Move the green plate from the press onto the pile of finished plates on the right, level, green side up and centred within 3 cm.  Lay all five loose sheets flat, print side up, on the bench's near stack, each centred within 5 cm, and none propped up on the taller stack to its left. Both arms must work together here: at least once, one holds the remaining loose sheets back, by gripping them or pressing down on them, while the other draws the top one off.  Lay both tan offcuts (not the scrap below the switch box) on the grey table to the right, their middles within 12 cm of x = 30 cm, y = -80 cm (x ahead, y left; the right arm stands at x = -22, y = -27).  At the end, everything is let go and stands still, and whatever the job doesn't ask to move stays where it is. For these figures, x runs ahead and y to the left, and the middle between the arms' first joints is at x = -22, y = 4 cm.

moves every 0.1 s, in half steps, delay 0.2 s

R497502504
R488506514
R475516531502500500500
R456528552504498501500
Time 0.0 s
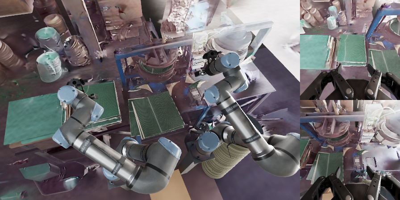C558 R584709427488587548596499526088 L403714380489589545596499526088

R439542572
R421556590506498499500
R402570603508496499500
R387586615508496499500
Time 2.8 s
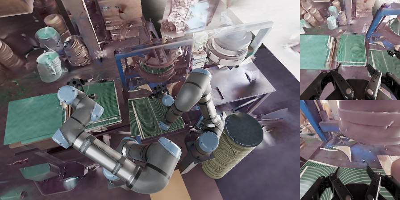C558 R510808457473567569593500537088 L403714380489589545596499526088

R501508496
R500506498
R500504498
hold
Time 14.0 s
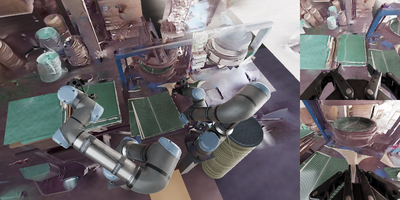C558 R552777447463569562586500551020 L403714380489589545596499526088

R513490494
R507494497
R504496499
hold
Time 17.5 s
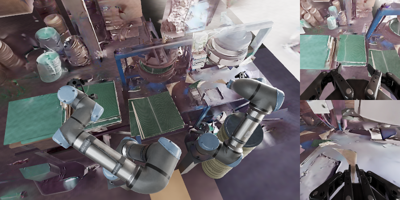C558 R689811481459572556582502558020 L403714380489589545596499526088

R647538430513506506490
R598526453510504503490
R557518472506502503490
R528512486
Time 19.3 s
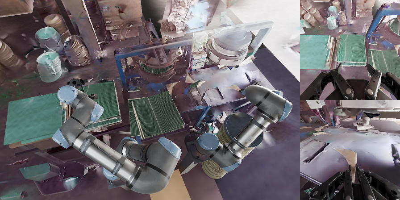C558 R711818471459567562583500556020 L403714380489589545596499526088

R500504502500500500517
R500502502500500500517
R500476502500500500514
R500452502
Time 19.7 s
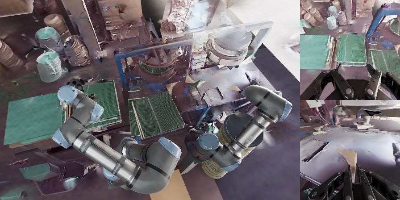C558 R711820471459567562583500555037 L403714380489589545596499526088

R467418491503502494500
R438388483507506491500
R401378472510508485500
R374376464514510484500
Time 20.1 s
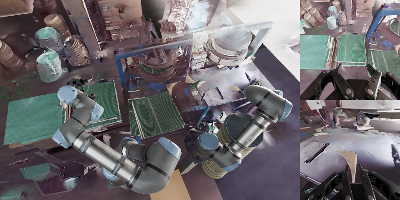C558 R708812470460567563584499555038 L403714380489589545596499526088

R395404469512508486500
R386406466512510486500
R380404465514510484500
R364396460515510482500
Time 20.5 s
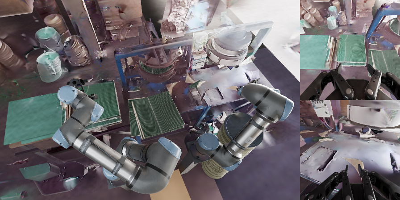C558 R696801467466566567585492552038 L403714380489589545596499526088

R391416468512508486500
R384412465512508486500
R378408464514510484500
R364398460515510482500
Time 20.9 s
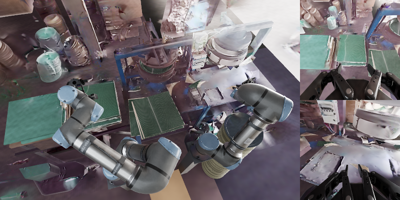C558 R680789462474564572586483547038 L403714380489589545596499526088

R391418468512508486495
R386414466514510486495
R380410463514510484495
R366400459517512482490
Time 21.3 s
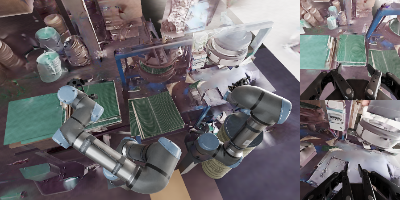C558 R665779458481562576587475543036 L403714380489589545596499526088

R392418466512508486500
R386414464514510486500
R380410461514510486500
R364400458514510484500
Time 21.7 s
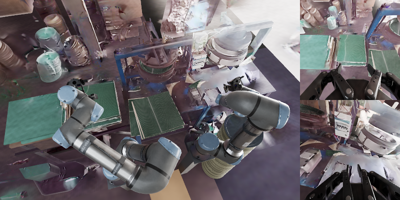C558 R651769454488559580586467538028 L403714380489589545596499526088

R353392455517512482500
R386414464514508486500
R384412461514510486500
R381412459514510484500
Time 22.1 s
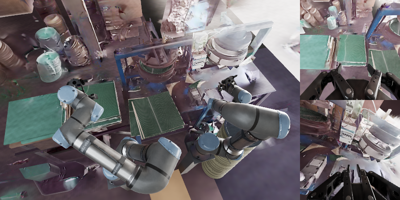C558 R634757450495554584585459532028 L403714380489589545596499526088

R367402457514510484500
R357394453517512482500
R390418462514508486500
R389414460514510486500
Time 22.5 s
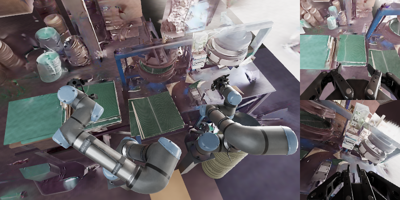C558 R621747446501551586584452527028 L403714380489589545596499526088

R385412459514510484500
R371404457516510484500
R380410461516508484500
R396414467516508486500
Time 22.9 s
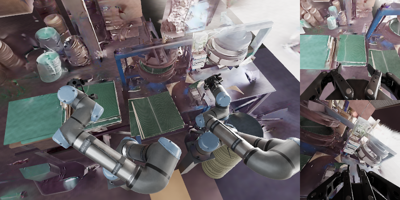C558 R606738442509547588581446521028 L403714380489589545596499526088

R429434476514504490500
R456454486511502493500
R477472491507500497500
R491484495
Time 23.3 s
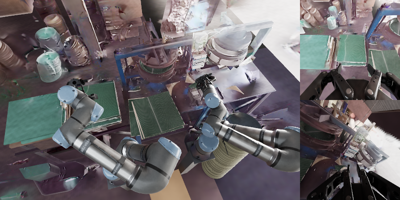C558 R594728438514541590579440515028 L403714380489589545596499526088

R496492497
R500496498
hold
hold
